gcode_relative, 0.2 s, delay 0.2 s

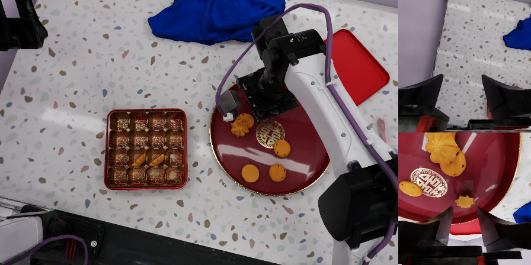R 416 -106 45, -4 3 -100, 80 60 -1, 56. L 371 416 219, 68 15 -72, 22 -98 0, 89. Camera 145 19 735, 21 4 -98, 22 -97 1

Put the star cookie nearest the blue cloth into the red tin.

T1 G91 G1 X-0.9 Y-0.3 Z-12.2 A0.0 B0.0 C0.0 S57.4
